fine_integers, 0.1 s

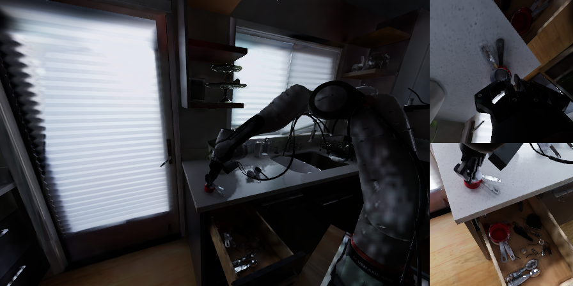R 633 193 62, 18 22 -96, -40 91 13, 20. Camera 36 606 525, 77 -58 -27, -60 -80 1
63341,19262,6208,-5793,28477,2674,2003

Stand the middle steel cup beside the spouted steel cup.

63916,19429,5887,-5737,28448,2646,2015
